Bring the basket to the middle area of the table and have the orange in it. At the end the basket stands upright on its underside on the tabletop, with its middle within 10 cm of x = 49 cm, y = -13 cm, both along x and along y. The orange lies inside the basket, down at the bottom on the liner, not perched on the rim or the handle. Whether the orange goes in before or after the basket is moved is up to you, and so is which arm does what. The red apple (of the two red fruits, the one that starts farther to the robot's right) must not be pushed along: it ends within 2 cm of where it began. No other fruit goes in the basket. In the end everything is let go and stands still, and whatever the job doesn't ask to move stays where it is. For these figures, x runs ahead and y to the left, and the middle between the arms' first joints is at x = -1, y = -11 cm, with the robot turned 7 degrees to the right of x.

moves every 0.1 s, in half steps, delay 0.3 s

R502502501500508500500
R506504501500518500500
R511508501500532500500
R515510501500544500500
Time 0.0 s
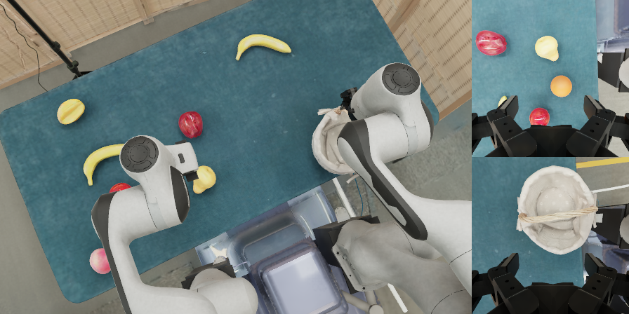C579 R575759325500600501532501405085e612675212 L457758287500600501533500406085e493674174

R519514503500552500500
R520518501500554500500
R518522500499556502500
R518522500499556502500
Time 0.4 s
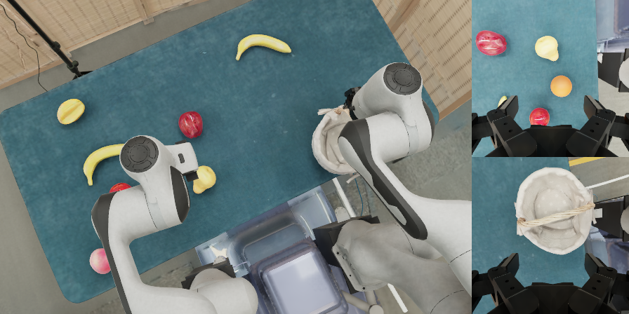C579 R576759325500600501517501402085e611675211 L457758287500600501533500406085e493674174

R518524500499558502500
R517522502499558502500
R515524501499558502500
R515524501500558500500
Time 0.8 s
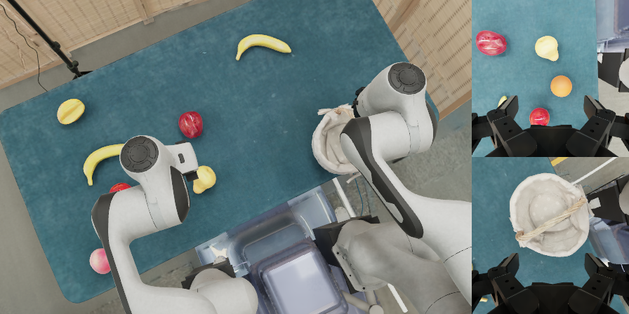C579 R579760326500600501490501400085e608675210 L457758287500600501533500406085e493674174

R515524501500558500500
R517524502500556500500
R517524502499556502500
R517522502499556502500
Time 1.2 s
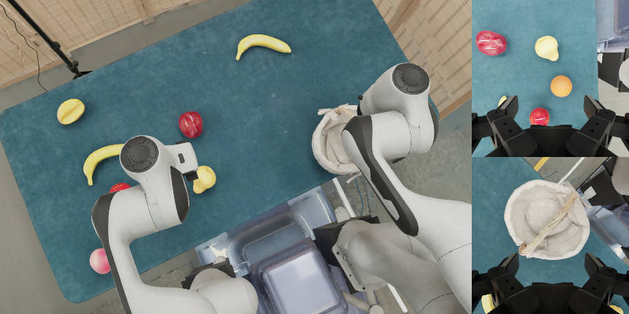C579 R582762326501600501462501407085e604675210 L457758287500600501533500406085e493674174

R516522504499558502500
R516524504499558502500
R512520504499542502500
R512522504499540502500
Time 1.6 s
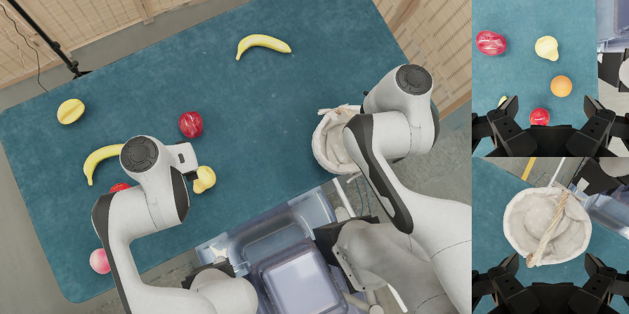C579 R584764326501600500438501421085e601675209 L457758287500600501533500406085e493674174

R512522504499544502500
R507520504500536500500
R508520502500532500500
R507520504500532500500
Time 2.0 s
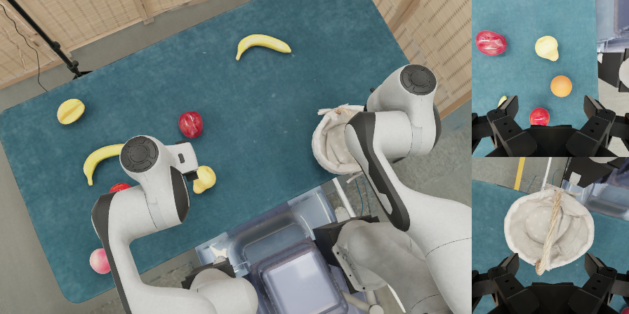C579 R586765326500600500422500437085e598675209 L457758287500600501533500406085e493674174

R505518503499524502500
R504516502499516502500
R501514503499510502500
R499514502499506502500
